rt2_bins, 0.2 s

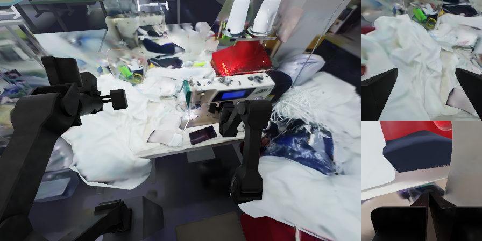R 477 -359 20, 88 -43 -19, -43 -90 0, 0. L 354 224 276, 75 -1 -66, -2 -100 0, 86. Camera -33 17 624, 58 -11 -81, -19 -98 0

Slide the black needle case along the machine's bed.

0 130 127 128 128 128 130 255 128 128 128 128 128 128 0
